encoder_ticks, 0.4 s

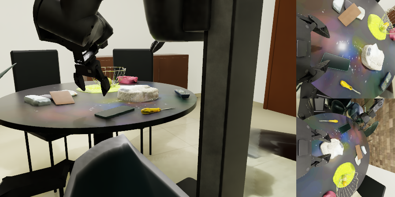R joints -3 -38 0 -138 21 63 87, 389 -210 256, 29 54 -79, 90 -43 3, 49. L joints 17 40 -20 -139 -24 65 -47, 313 182 86, 34 -32 -88, -86 -48 -16, 92. Camera -563 632 296, 74 -63 -23, -65 -76 0
2019,1620,2054,482,2291,2766,3034,49,2236,2502,1819,463,1773,2789,1508,92

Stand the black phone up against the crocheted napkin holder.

1977,1563,2148,506,2236,2722,3027,45,2157,2554,1724,483,1776,2786,1428,92
